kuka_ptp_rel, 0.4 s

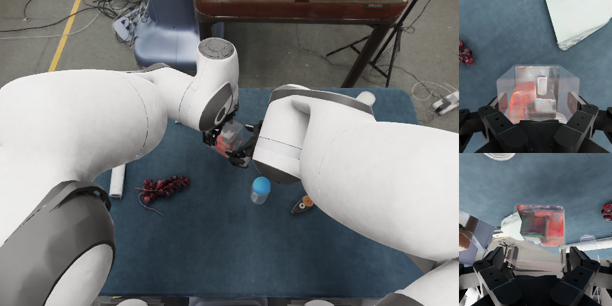R joints 43 4 -21 -145 127 155 -17, 484 -34 161, 52 56 -64, -78 62 -9, 85. L joints -18 17 -7 -122 3 138 -129, 520 14 141, -1 0 -100, 84 -54 -1, 80. Camera 123 -17 865, 41 1 -91, 1 -100 -1

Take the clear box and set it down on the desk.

R: PTP_REL {A1 -1.84, A2 2.85, A3 -0.55, A4 1.68, A5 -12.33, A6 -5.64, A7 9.53}
L: GRIP(40.1)
